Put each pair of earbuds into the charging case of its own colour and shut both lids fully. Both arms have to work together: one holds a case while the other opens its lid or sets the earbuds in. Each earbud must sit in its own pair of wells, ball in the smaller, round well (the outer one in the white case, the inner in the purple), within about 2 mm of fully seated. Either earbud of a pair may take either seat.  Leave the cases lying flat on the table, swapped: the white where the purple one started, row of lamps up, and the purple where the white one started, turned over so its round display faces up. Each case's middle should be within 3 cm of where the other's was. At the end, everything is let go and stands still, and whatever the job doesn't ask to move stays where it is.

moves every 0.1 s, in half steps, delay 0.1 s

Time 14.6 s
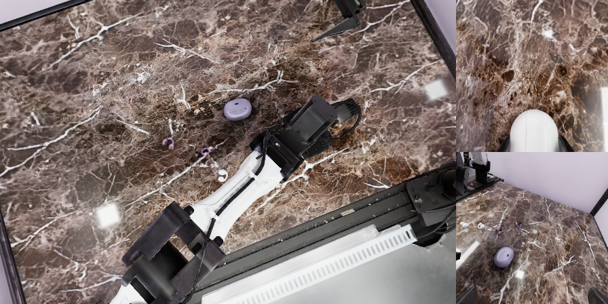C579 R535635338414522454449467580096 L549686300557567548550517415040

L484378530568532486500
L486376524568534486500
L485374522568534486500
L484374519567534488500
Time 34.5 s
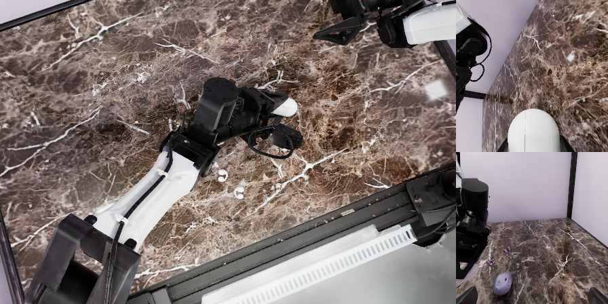C579 R538638342403496474474500597096 L524663307585537537492579439040

R488498471508490497500 L482462486557528493500
R477496443517478496500 L482462486554526494500
R473496438519476497500 L486470488545522495500
R468500420521472496500 L484472485543520494500
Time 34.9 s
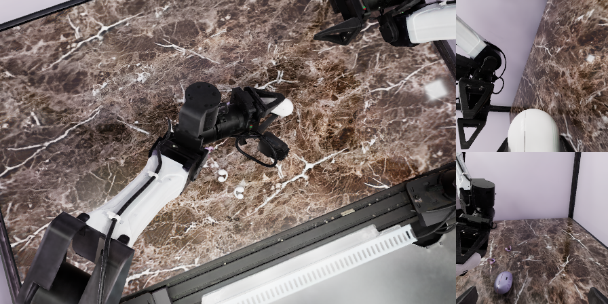C579 R538636340404498471471496596096 L522657308590525535490591460040

R464512412522468494500 L485474483543520494500
R472518426516472493500 L485482483536518497500
R470514419519470495500 L483482484538518496500
R471520406520466493500 L481482484540520497500
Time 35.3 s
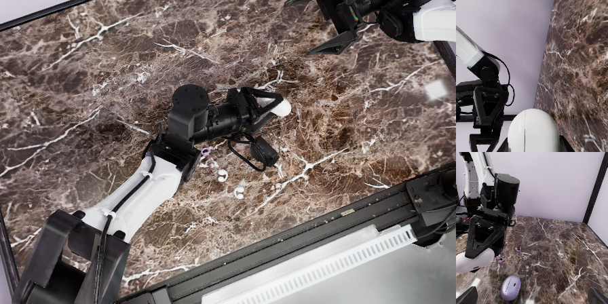C579 R533633331408503460460484590096 L521652308594516530490597479040

R478526411515470491500 L483488484536516497500
R477524396517466490500 L481492484536518497500
R474524384520462489500 L481494482538518498500
R478530394516466487500 L483500483530516499500
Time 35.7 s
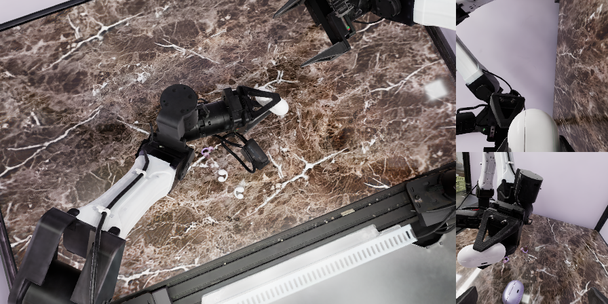C579 R528631323413509451450473582096 L520646307596509525492600498040

R481542397512466486500 L483508484529514499500
R488548407509470484500 L484514485526514500500
R494544424506476485500 L486518488523512501500
R493536437503480486500 L487524490519510501500
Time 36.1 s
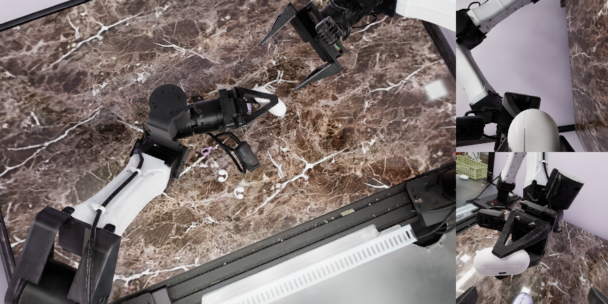C579 R524631310422518440438465570096 L519640306598502519495599515040

R495528455500486489500 L487532495510508502500
R496526473497490490500 L487532495514510502500
R498528484493494491500 L484532496516510502500
R498526488492496493500 L482532497521512502500
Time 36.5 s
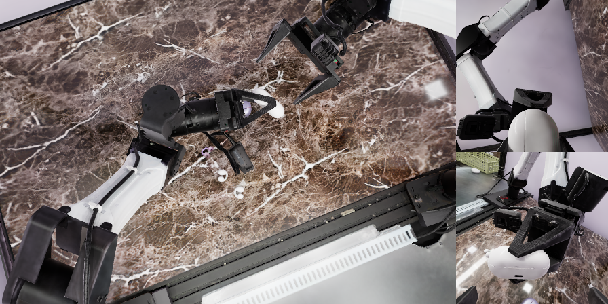C579 R524632305426523436433462564096 L518637304599499513497596527040

R497526490491496494500 L484532498521512502500
R497526490490496494500 L486530498522512500500
R497524490490496494500 L487526501522512500500
R497514490493496495500 L490524504520508499500
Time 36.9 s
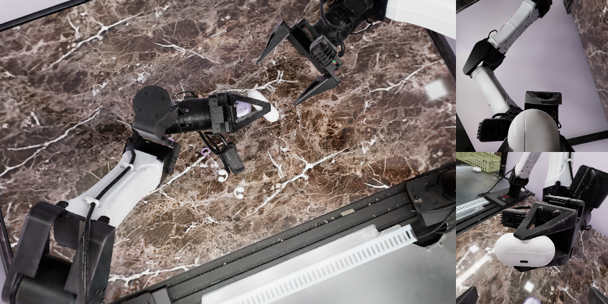C579 R524634305427523435432465564096 L516635302600497506501592539040

R499500493 L492524510513504501500
R499490497 L494528510
R500490500 L497532514
R500492500 L496536516
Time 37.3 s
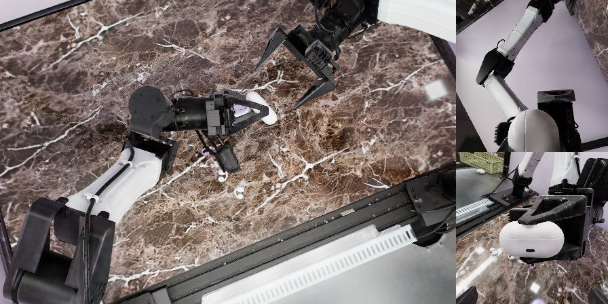C579 R524636304429524434430467564096 L516633301600495501504588547040

R500494500 L497536518495496502500
R500494500 L496536520493496501500
R500494500 L497534518493496501500
R500494500 L497524512495496502500
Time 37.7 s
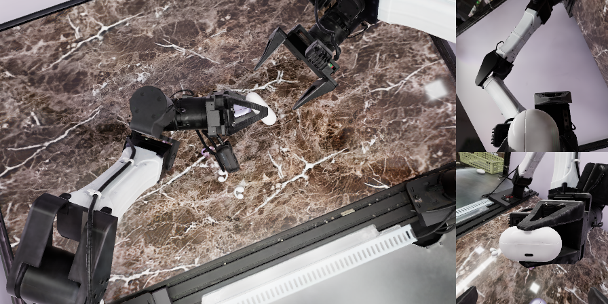C579 R524636304429524434430467563096 L516636301600496501503588547040

R500494500 L498506506
R500494500 L501496503
R500494500 L501496503
R500494500 L501496503
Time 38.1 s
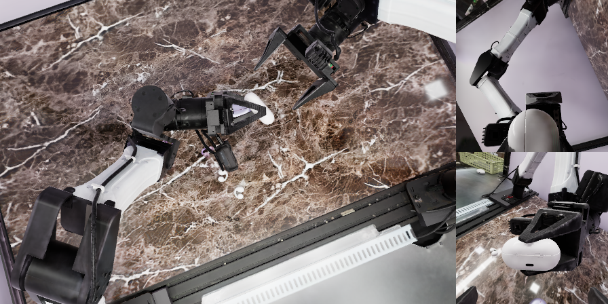C579 R523636304429523434430467564096 L515638302600497501502589546040

R500496500 L499496502
R500496500 L500496500
L500494500
L501494498
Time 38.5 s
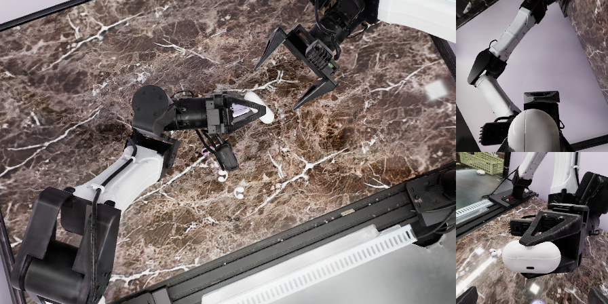C579 R523636304429523434430467564096 L515639303600497502502589545040

L501492498
L501492498
L501492498
L501492498
L501492498
L499492497
L501492498
L501492498
L501494498
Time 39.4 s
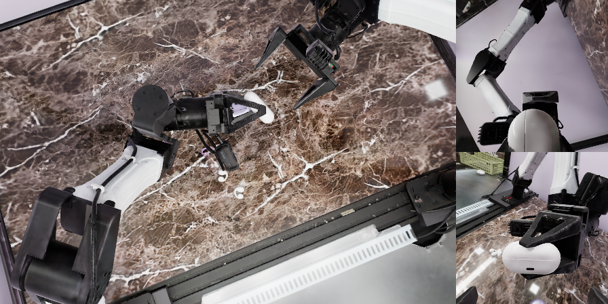C579 R524635304429523434430467564096 L515639303600497503502590544040

L501496498
hold
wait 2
R488506487499502504500
R478510474498502506500
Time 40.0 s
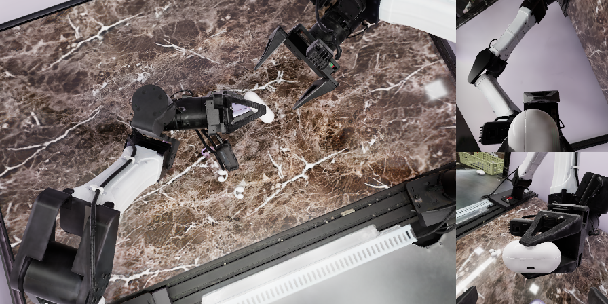C579 R523635304429523434430467564096 L515638303600497503502589545040

R475510471498502506500
R468506472500502506500
R468506483500502506500
R473510487
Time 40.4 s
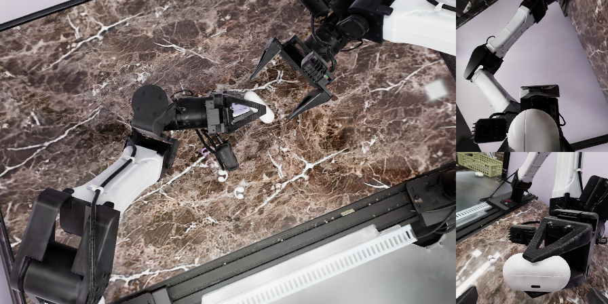C579 R521636299428521434431466564096 L515638303600497503502589545040

R478508491
R480508490
R482508491
R484512487
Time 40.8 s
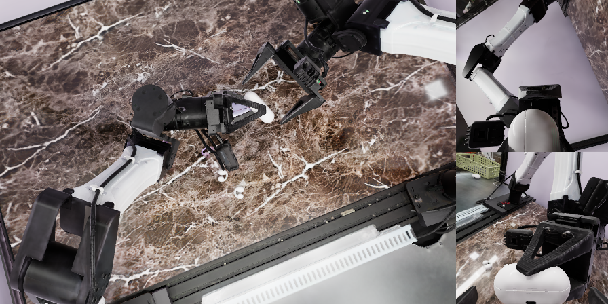C579 R518636297427519434432466565096 L515638303600497503502589545040

R484514487
R487514490
R491512496
R494512500
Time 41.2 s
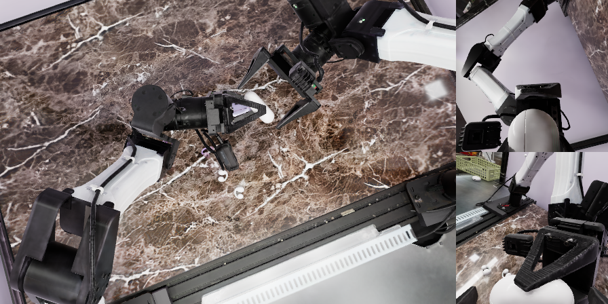C579 R516636295427518434432466565096 L515638303600497503502589545040

R497514501503504497500
R497516501503504497500
R497516501503504497500
R497516501
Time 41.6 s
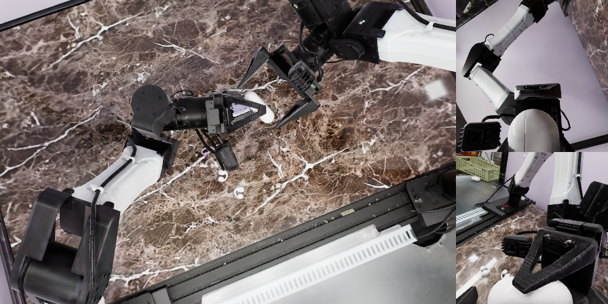C579 R516636295427518434432466565096 L515638303600497503502589545040

R497512501
R497508501
hold
hold
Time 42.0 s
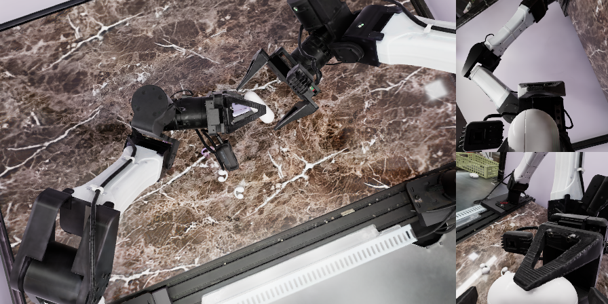C579 R515638295427519435433465566096 L515638303600497503502589545040

hold
hold
R500498500500500500495
R500498500500500500495
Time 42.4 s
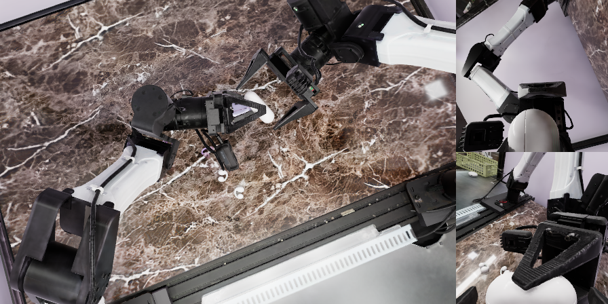C579 R515638295426520435433465566095 L515638303600497503502589545040

R500498500500500500492
R500498500500500500492
R500500500500500500492
R500500500500500500492
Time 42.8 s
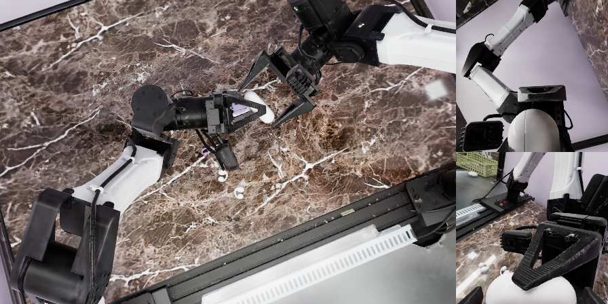C579 R515638295426520435433465566085 L515638303600497503502589545040

R500500500500500500492
R500500500500500500492
R500500500500500500492
R500500500500500500492
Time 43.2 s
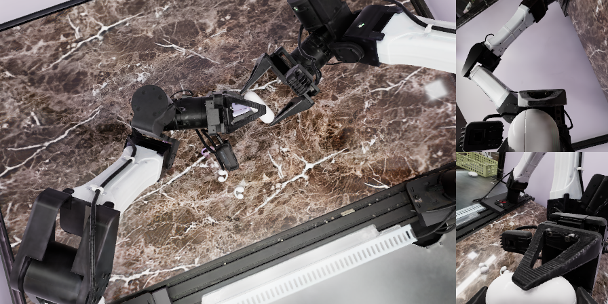C579 R515638295426520435433465566074 L515638303600497503502589545040

R500500500500500500492
R500500500500500500492
R500500500500500500492
R500500500500500500495
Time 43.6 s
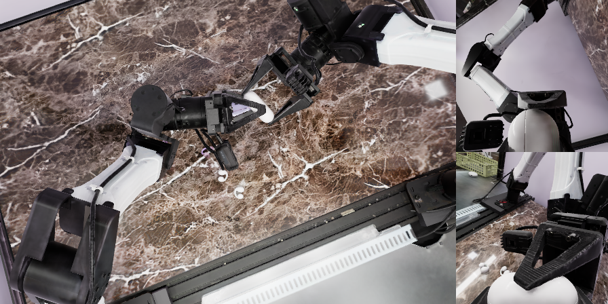C579 R515638295426520435433465566069 L515638303600497503502589545040

R500500500500500500495
R500500500500500500506
hold
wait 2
L500500500498500499519
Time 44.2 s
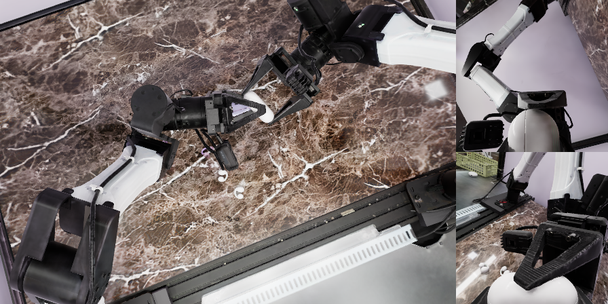C579 R515638295426520435433465566069 L515638303600497503502589545040

L500500500498500499519
L500500500498500499515
hold
hold
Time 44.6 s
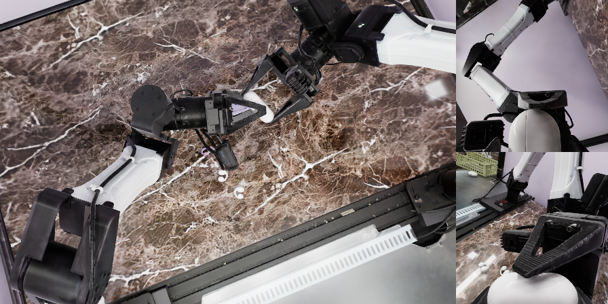C579 R515638295426520436433465566069 L515638303600497503502589546058

hold
L473504498
L445506497
L434508499492498499500
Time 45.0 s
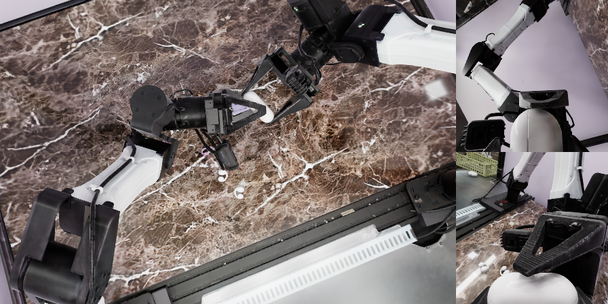C579 R515638295426520436433465566069 L514637303600496503502589546058

L428510503483496500500
R502498522487508499500 L452506502469496496500
R504498545477518497500 L475504497459496494500
R504498564467526495500 L487504495449492492500
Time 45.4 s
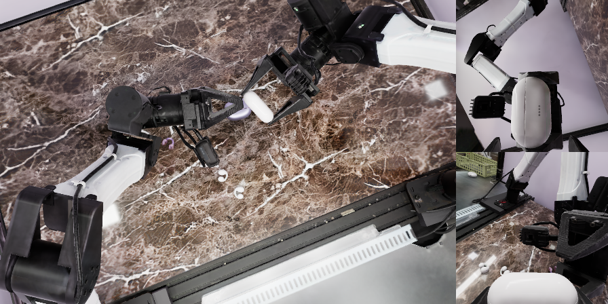C579 R515639295426519436434467567069 L505638305600495505502592540058

R502488581464530498500 L488506497443490492500
R502476591465532501500 L487504506441486491500
R500472591464532503500 L487502512442484489500
R499478588462532502500 L488506514439482491500
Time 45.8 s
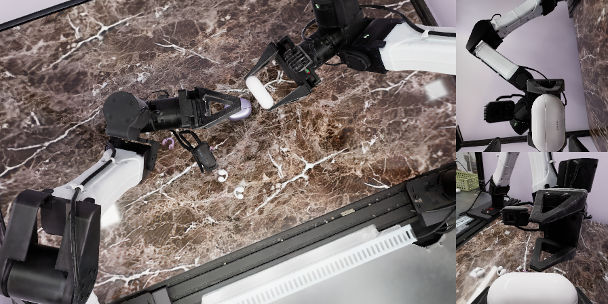C579 R516639304417513445444483581069 L504639304599493509505598518058

R499490588461532500500 L488508514437482490500
R498504570470524499500 L487510516435480491500
R497510551479518498500 L489510517435480491500
R497510533490512498500 L488514519432482492500
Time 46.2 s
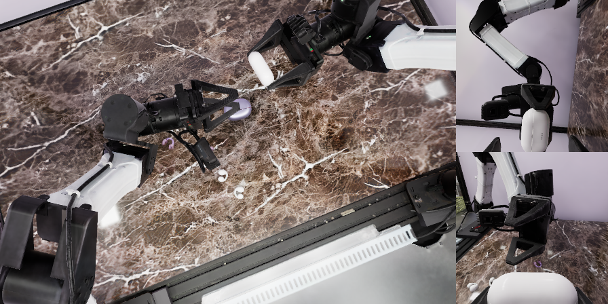C579 R516636313411505454454497589069 L503639305598492516509599494058

R497512525496510499500 L489518517432482492500
R499518523496508499500 L491522518430482491500
R499520523498508499500 L490524515430482491500
R500520522498508499500 L490524515430482491500
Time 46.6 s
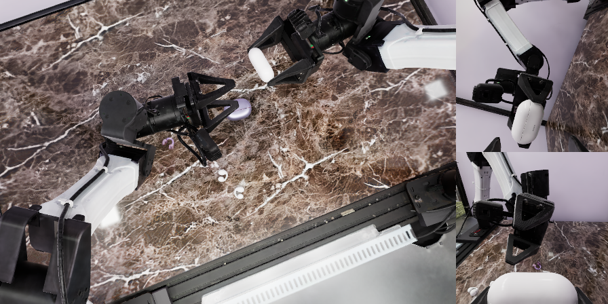C579 R516635313411503455455499589069 L502640307597493525514594470058

R500518517499506497500 L490526513432482492500
R500510511 L490526513432484492500
L491526511432484492500
L491526511432484492500
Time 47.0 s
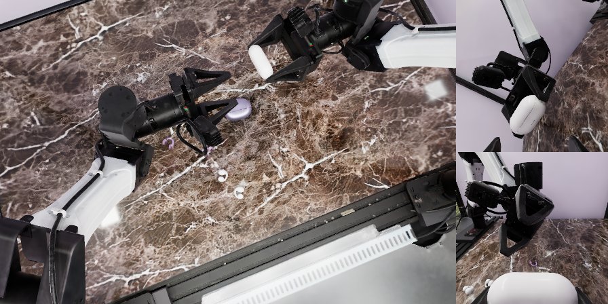C579 R516637316410503457457500590069 L500641308594497533521582447058

L493522512432484492500
L492516514434484493500
L494512515437484492500
L494506515439486491500
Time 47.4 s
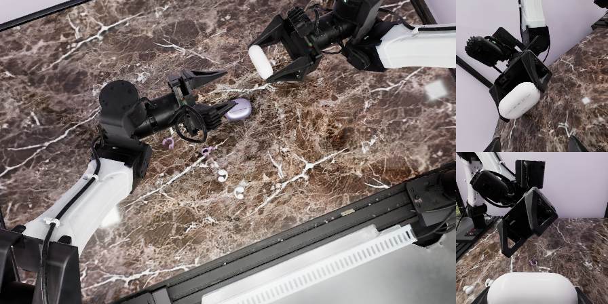C579 R516637316410504457457501590069 L499645308592504539528562427058

L495504513441486491500
R498496499 L497504514439486491500
R498494499 L497504514441486491500
R498494499 L497502512441486491500
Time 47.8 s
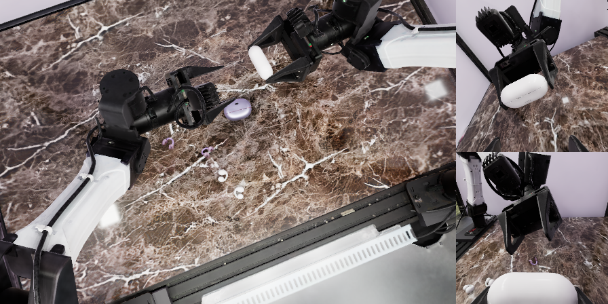C579 R516638316410504457457501590069 L499645309590511543536539415058

R498494499 L497502507440486493500
R498496499 L500502506438486492500
R498494499 L500502504441486491500
R500494500 L509502506455490493500
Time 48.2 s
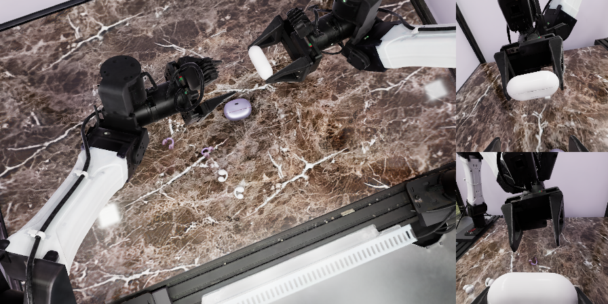C579 R516638316410504457457501590069 L498645310587519545543514411058

R498496499 L516502504471494497500
L522502505483498500500
L526504506491500501500
L525508508493500501500
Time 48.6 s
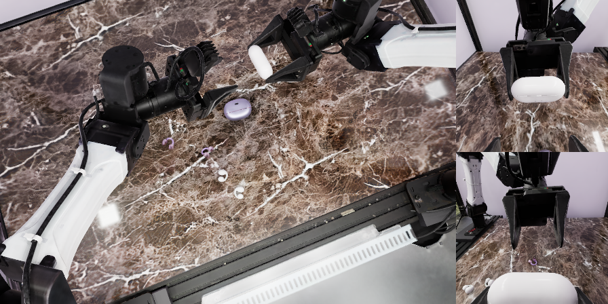C579 R516637316410504457457500590069 L500643310586522545546501411058

L524514510495500502500
L522518511493500501500
L518526509493500501500
L512532507492500503500
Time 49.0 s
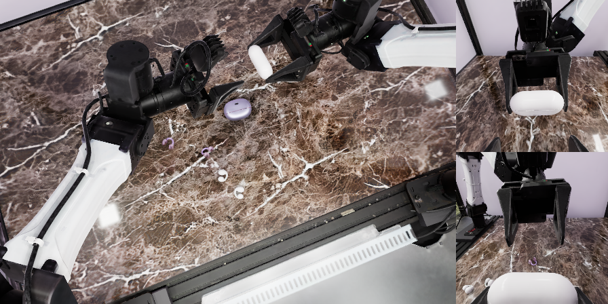C579 R516637316410504457457500590069 L502640311586521546547501412058

L510536506492500503500
L509532506492502503500
L509532504494502504500
L509530504494502504500
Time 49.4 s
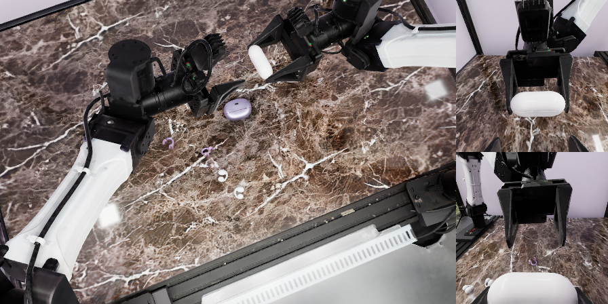C579 R516637316410504457457500590069 L502640311586522546547500412058

L508530501495502502500
L506520500
L504506501
hold
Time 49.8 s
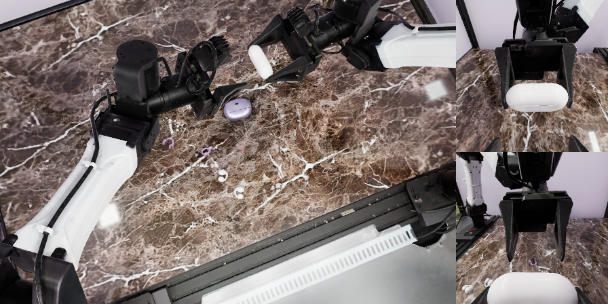C579 R516637316410504457457500590069 L503644311586525545546498411058

L500494500
L500494500
L500494500
L500494500
L500494500
L500494500
L500494500
L500494500
L500496500
L500496500
L500496500
L500496500
hold
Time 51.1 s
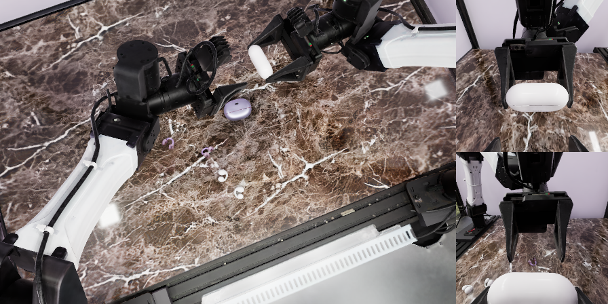C579 R516637316410504457457500590069 L503644312586524545546498411058

hold
L500498500500500500460
L500498500500500500460
L500498500500500500460
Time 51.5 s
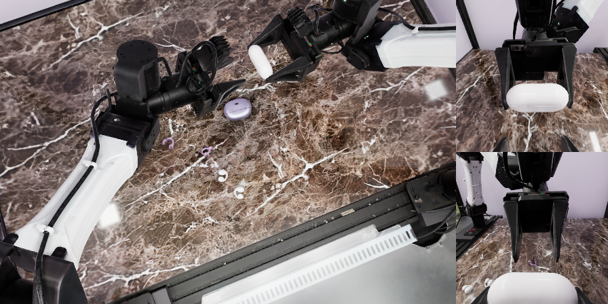C579 R516637316410504457457500590069 L503644312586524545546498411032

L500498500500500500482
L500498500500500500488
hold
hold
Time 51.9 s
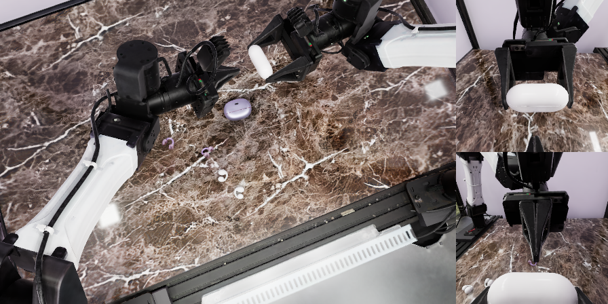C579 R516637316410504457457500590069 L503644312586524545546498411000

hold
L509496504
L517494505
L521494506
L516504504
L512512507493500501500
L510518508491498501500
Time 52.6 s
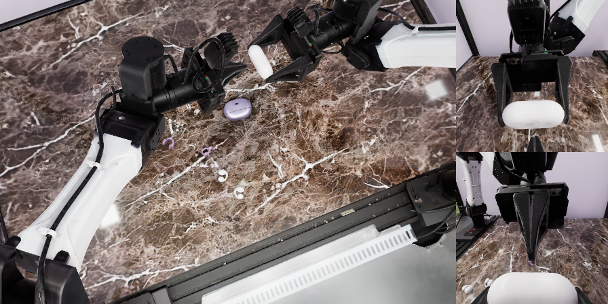C579 R516637316410504457457500590069 L507641312587522544545501411000

L513518510491498501500
L516526509488498502500
L514532508487498501500
L508534507487498501500
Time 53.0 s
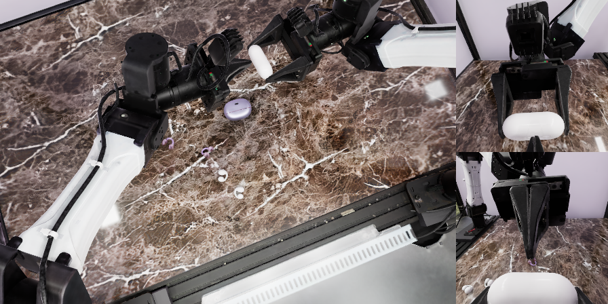C579 R516637316410504457457500590069 L509638313587521545545503411000

L500534504487498501500
L499534504487498501500
L499534504487498501500
L499534504487498501500
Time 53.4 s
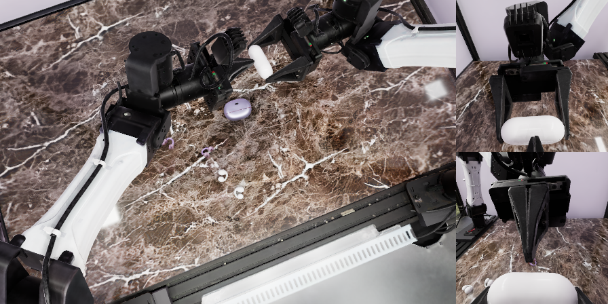C579 R516637316410504457457500590069 L509639313587521544545503411000

L499532504488498502500
L499522502491498501500
L497508501
hold
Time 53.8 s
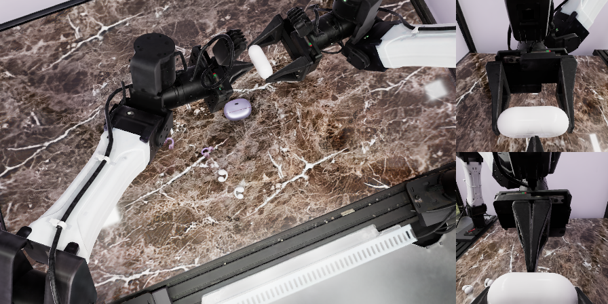C579 R516637316410504457457500590069 L509643313587524544545499411000

L498496499
L498496499
L497496501
hold
L498496499
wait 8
L506496502
L511496504
L516496509
L518496509
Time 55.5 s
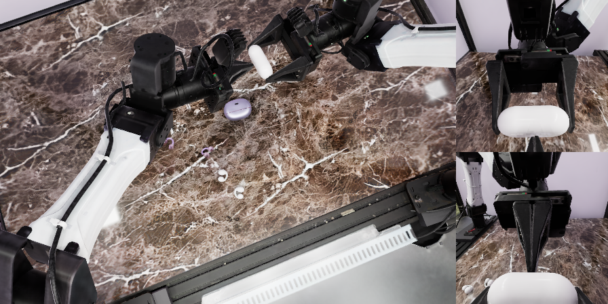C579 R516637316410504457457500590069 L509643314586525544546498411000

L518496509
L517502507
L513508505
L510510506
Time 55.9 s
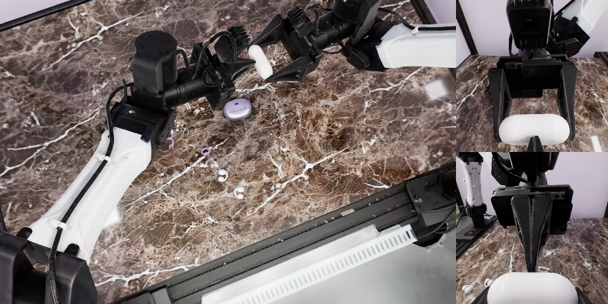C579 R516637316410504457457500590069 L510641314586524545546499411000

L511510504
L511510504
L509510504
L510510502
L509510499
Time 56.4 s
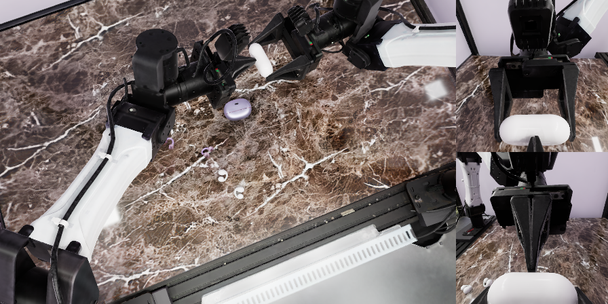C579 R516637317409504459458500591069 L511641315586523545546499411000

L508510497
L506510496
L506508496
L506508496
L504498495
L504488495
L510480497
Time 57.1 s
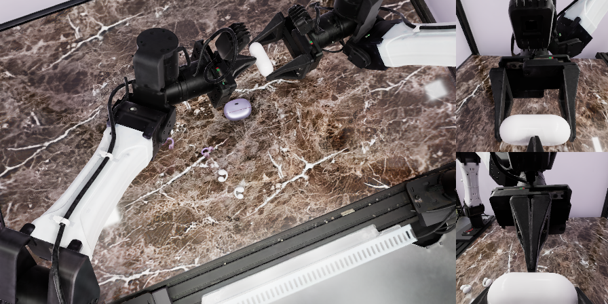C579 R516637317409504459459500591069 L511641316586524545547499411000

L513472499
L523468503
L530472506
L505482493
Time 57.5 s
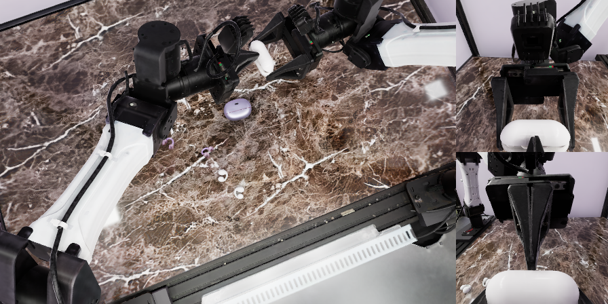C579 R516637317409504459459500591069 L513637316586523545546499411000

L470496484
R502498505 L437510481493496501500
R504498506 L429516473495498502500
R504498506 L429510473
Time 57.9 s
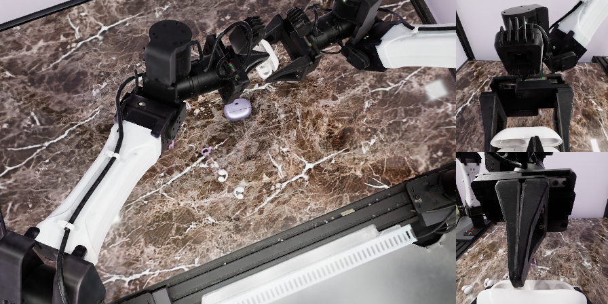C579 R515637316409504458458500591069 L515639315587525543545498411000

R504498506 L439488475
R503498503 L446488478
L454490479507500499500
L459480484510502497500
